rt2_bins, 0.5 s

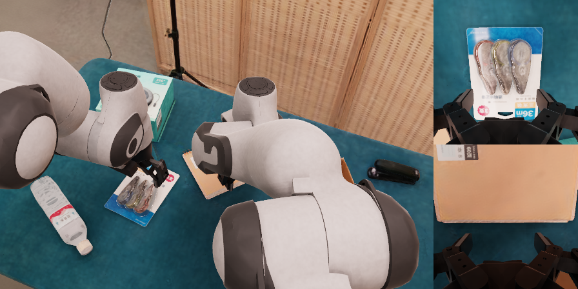R 586 71 41, -2 1 -100, 78 -62 -2, 85. L 481 304 55, 0 -1 -100, 6 100 -1, 85. Camera -1 -119 1001, 55 25 -80, 42 -91 0

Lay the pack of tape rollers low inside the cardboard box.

0 128 127 115 128 128 128 0 129 128 113 128 128 128 0
